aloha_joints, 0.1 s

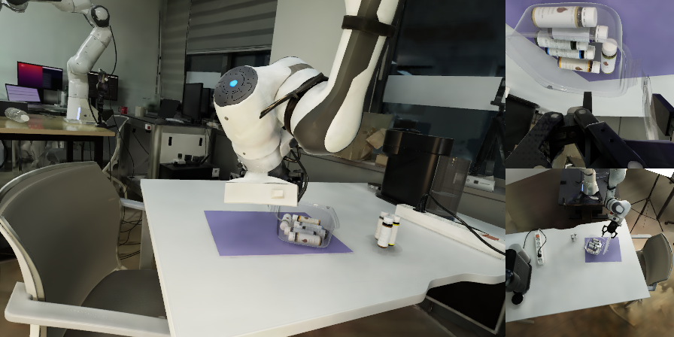R joints 46 36 -24 -120 -81 147 130, 608 126 115, 58 -51 -64, 55 82 -16, 60. Camera -5 384 302, 94 -29 -20, -26 -96 13
[0.800, 0.623, -0.423, -2.093, -1.410, 2.565, 2.265, 0.68]

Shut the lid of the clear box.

[0.744, 0.547, -0.420, -2.161, -1.325, 2.655, 2.363, 0.68]
